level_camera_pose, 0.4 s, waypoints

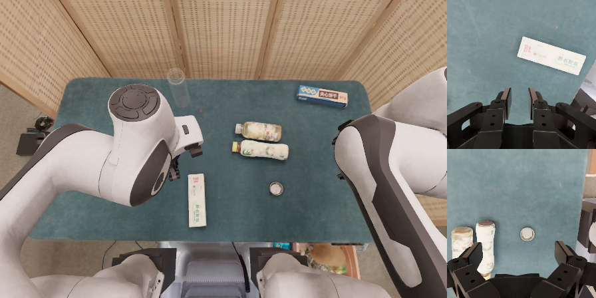R 315 565 183, -3 100 1, -1 1 -100, 85. L -132 601 181, -4 100 3, 36 4 -93, 21. Camera 877, 2 94 35, 100 -2 0
R579641296497600501499501400085 L467650295496600503536504407021

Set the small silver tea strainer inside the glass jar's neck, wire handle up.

R580641294498600498501498400085 L485655295499600501549501413021
